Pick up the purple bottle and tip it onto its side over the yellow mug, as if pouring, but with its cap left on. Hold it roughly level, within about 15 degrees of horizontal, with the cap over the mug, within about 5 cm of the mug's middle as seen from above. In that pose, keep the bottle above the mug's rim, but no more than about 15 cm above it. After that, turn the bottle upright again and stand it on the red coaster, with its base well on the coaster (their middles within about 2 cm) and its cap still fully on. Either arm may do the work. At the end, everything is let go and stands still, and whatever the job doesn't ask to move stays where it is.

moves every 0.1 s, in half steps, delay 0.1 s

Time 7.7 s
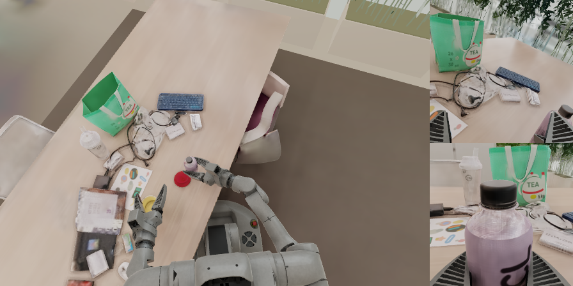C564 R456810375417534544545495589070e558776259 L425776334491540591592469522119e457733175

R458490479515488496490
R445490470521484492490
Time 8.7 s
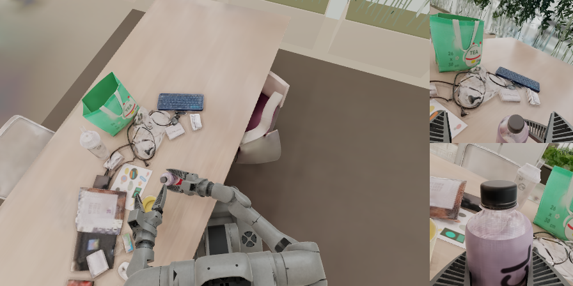C564 R430811358414536535517457589070e557776262 L425776334491540591592469522119e457733175

R454490477536490484490
R458488479536490486490
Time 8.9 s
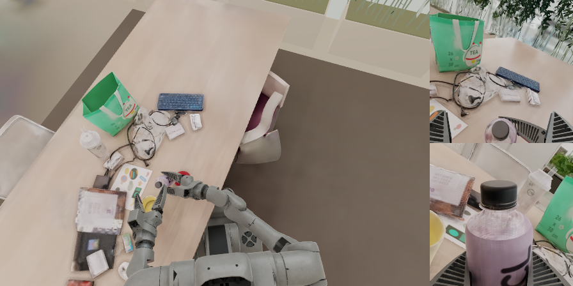C564 R425811355414537536510445583070e557776262 L425776334491540591592469522119e457733175

R463488484536492486490
R467488486536496486490
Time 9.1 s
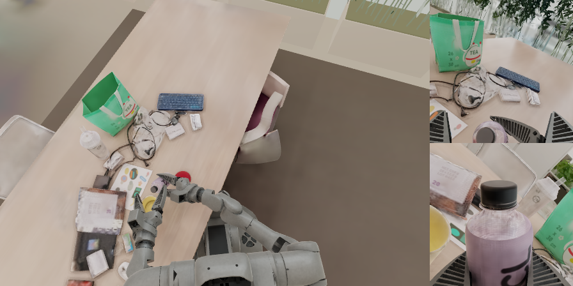C564 R422811353415538538504435576070e556776262 L425776334491540591592469522119e457733175

R473486489538498486490
R475482491537498488490
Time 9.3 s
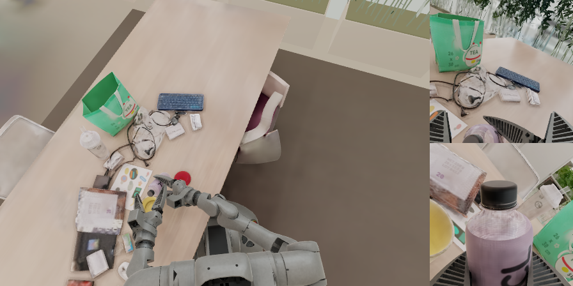C564 R419811351417538541499425567070e556776262 L425776334491540591592469522119e457733175

R479480494537498488490
R481482494537500490490
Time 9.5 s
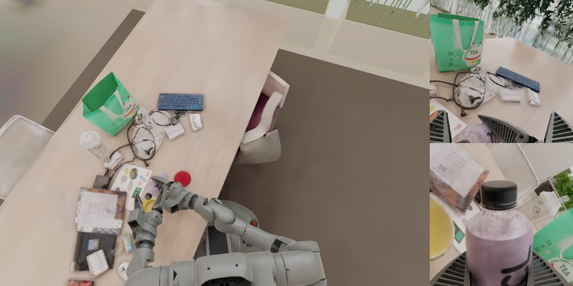C564 R417810350419536546495417556070e556776261 L425776334491540591592469522119e457733175

R486482497537500490490
R492482499537500488490
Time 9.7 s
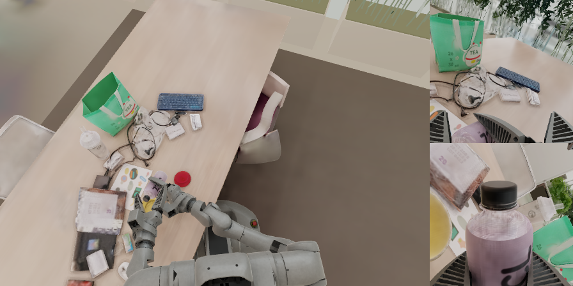C564 R415809349420533550492411545070e556776260 L425776334491540591592469522119e457733175

R496478502539500488490
R496478502537500490490
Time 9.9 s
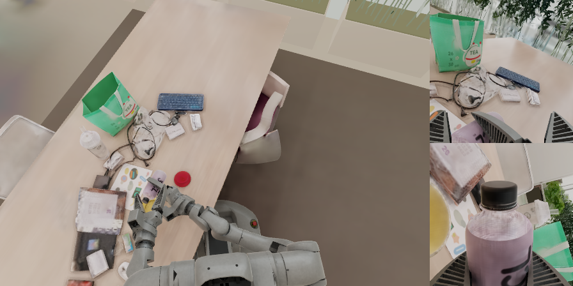C564 R415808349421529555488406532070e556776260 L425776334491540591592469522119e457733175

R498482504537498490490
R498482504539498488490
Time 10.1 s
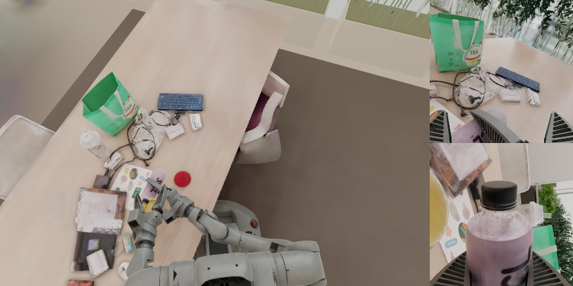C564 R415806349422525558484403519070e556776260 L425776334491540591592469522119e457733175

R498488502523500492490
R498492500506500499490
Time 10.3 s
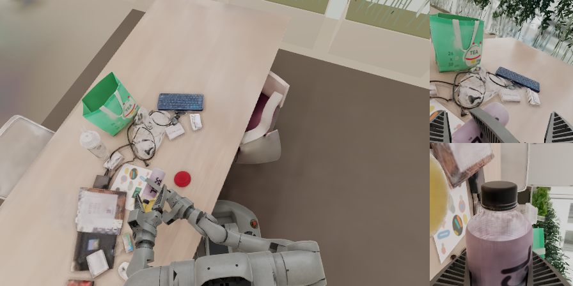C564 R415805350423521561480402508070e556776260 L425776334491540591592469522119e457733175

R496492500
R496494498
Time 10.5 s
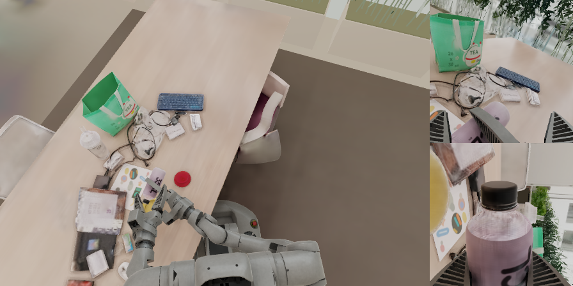C564 R415805350423520561480402507070e556776260 L425776334491540591592469522119e457733175

R496494498
R496494498
R496494498
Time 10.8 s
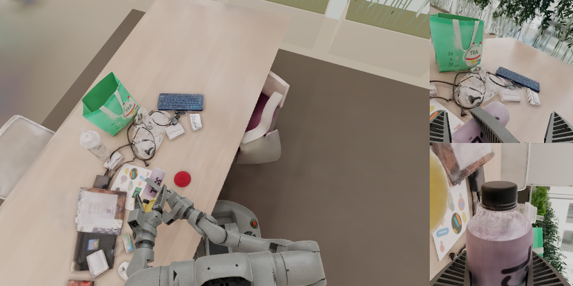C564 R415805350423520561480402507070e556776260 L425776334491540591592469522119e457733175

R496496498
hold
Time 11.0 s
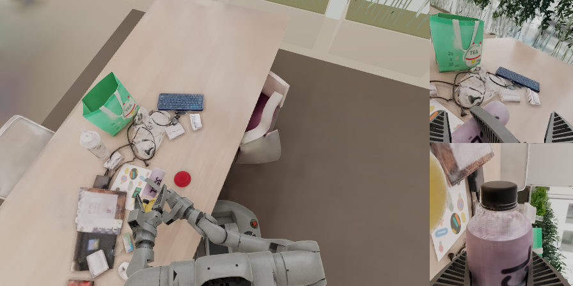C564 R415805350423520561480402507070e556776260 L425776334491540591592469522119e457733175

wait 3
R506500503489500505490
R511502507477500510490
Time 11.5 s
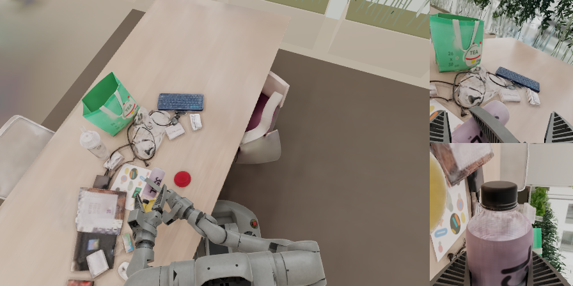C564 R415804350423520561480402507070e556776260 L425776334491540591592469522119e457733175

R522504516468500513490
R527506515466500513490
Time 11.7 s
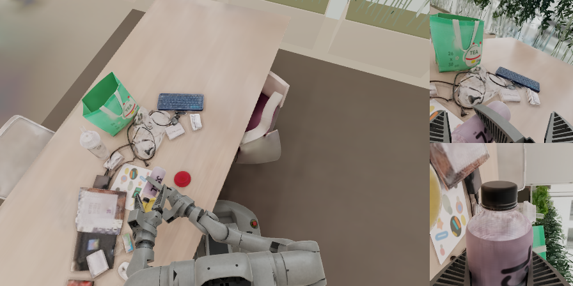C564 R416804351422522559485403517070e557776261 L425776334491540591592469522119e457733175

R530506517466502513490
R532506520464502514490
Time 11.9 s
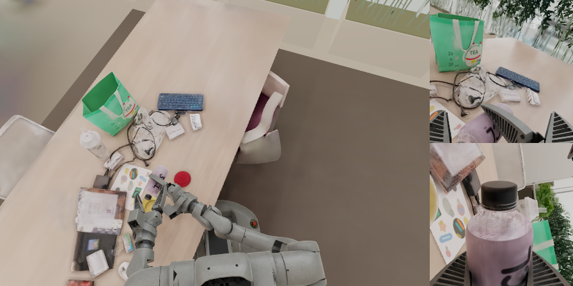C564 R419804353421525556489405528070e559776261 L425776334491540591592469522119e457733175

R534506520464500516490
R534504520466502516490
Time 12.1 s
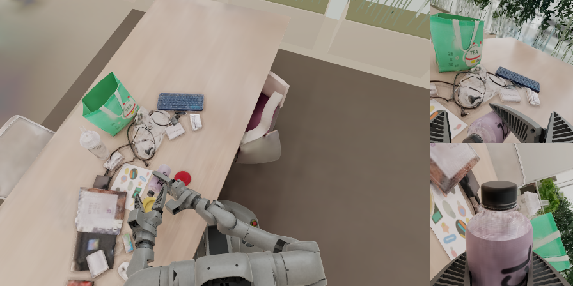C564 R422804356420528553495409541070e560776262 L425776334491540591592469522119e457733175

R534506518466502514490
R532508518466502514490
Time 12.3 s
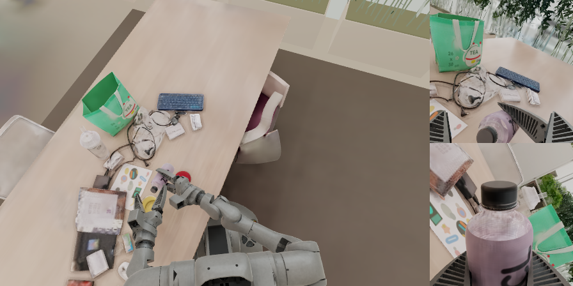C564 R425804358419529550501414551070e562776263 L425776334491540591592469522119e457733175

R532508520466502514490
R532512520466504516490
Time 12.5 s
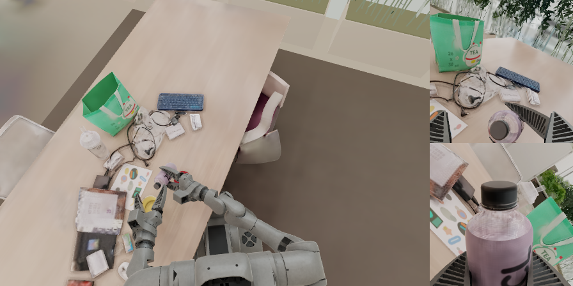C564 R428803360417531547506421561070e562775263 L425776334491540591592469522119e457733175

R532514520466504514490
R531518515464504514490
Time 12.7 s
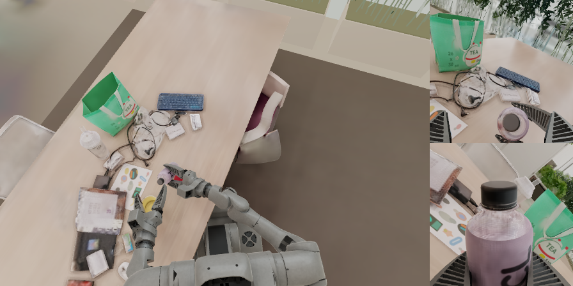C564 R431804363416531545511430570070e562775264 L425776334491540591592469522119e457733175

R527516515464504514490
R525520515464504514490
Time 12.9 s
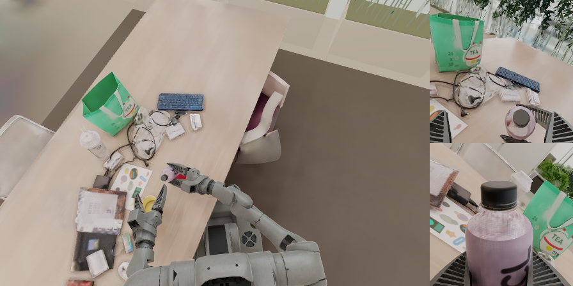C564 R434805365415533542516440578070e562775265 L425776334491540591592469522119e457733175

R523520514464504514490
R521520512464506514490
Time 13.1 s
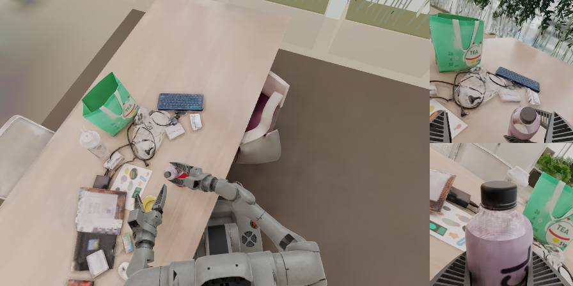C564 R437807367414533539519451585070e561775265 L425776334491540591592469522119e457733175

R517522512464506512490
R517528510464506512490
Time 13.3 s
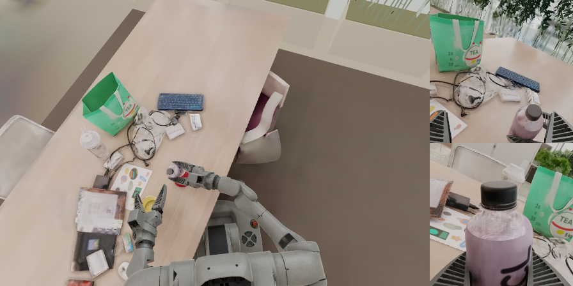C564 R438808368413533536523463590070e560775266 L425776334491540591592469522119e457733175

R515528510464506512490
R513528509464506512490
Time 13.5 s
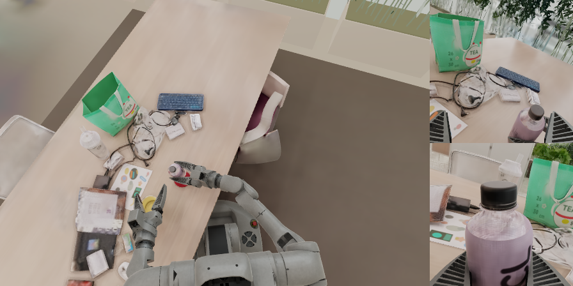C564 R440811369412534534526476593070e558775267 L425776334491540591592469522119e457733175

R507526507473504509490
R504524504483502504490
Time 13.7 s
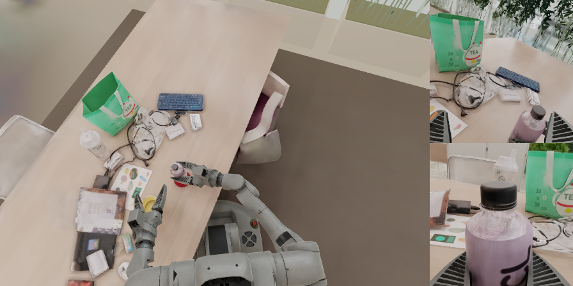C564 R441813369411534531529488595070e556775268 L425776334491540591592469522119e457733175

R504518502490502503490
R506514505492502503490
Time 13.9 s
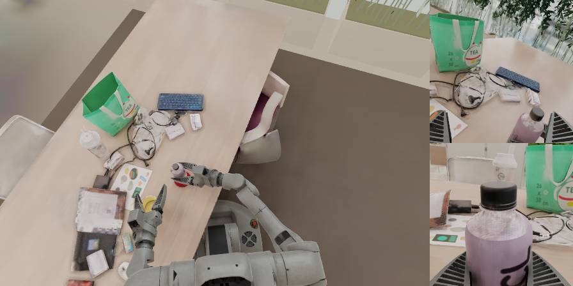C564 R441815370411534530529492595070e555775269 L425776334491540591592469522119e457733175

R504512502494502501490
R504508502494502501490
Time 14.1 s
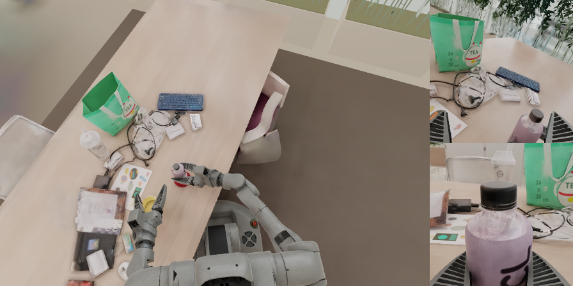C564 R441817370411535529530495595070e555775269 L425776334491540591592469522119e457733175

R504508502494502503490
R504512504494502503490
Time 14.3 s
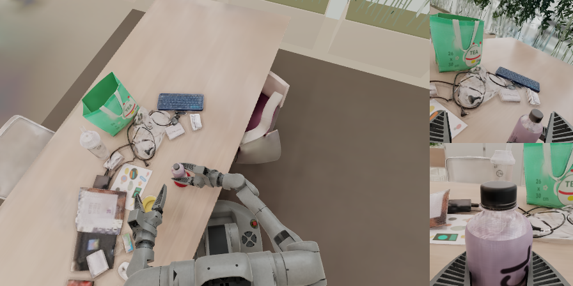C564 R441818370411535529530497595070e554775269 L425776334491540591592469522119e457733175

R502508504
hold
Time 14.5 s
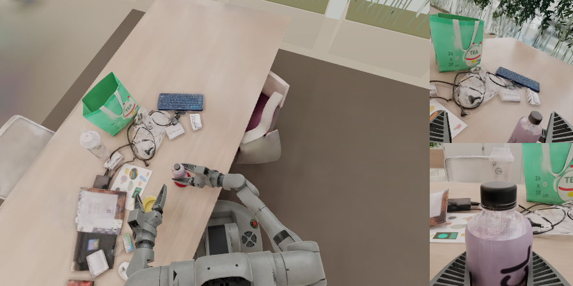C564 R442819370411535529531498595070e554775269 L425776334491540591592469522119e457733175

R502498502
R502496502
